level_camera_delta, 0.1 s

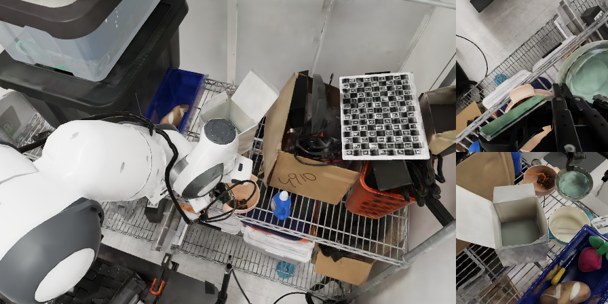R -37 922 456, -8 99 7, -55 -10 83, 4. Camera 1038, 1 84 54, 100 -1 0

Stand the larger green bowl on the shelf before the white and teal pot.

R485544481502499499496
